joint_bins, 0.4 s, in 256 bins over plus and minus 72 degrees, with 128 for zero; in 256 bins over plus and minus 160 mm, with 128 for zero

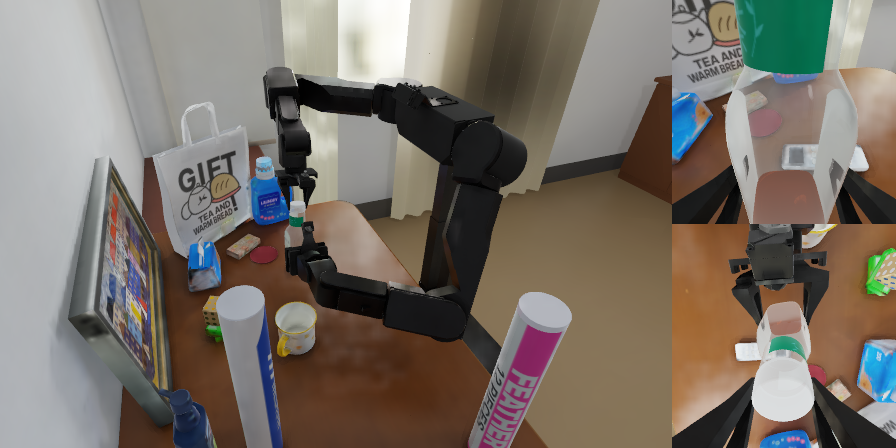R joints -92 34 96 -113 -85 6 72, 482 -59 259, 8 20 -98, 99 -9 6, 42. L joints 29 -22 -38 85 35 -59 -21, 494 -26 135, 1 -96 -29, -100 2 -9, 62. Torso joints 62. Base. Camera 736 830 826, -31 -76 -56, -93 38 0

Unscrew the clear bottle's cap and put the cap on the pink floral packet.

123 123 128 141 152 201 112 0 128 128 128 128 128 128 128 56 128 128 128 128
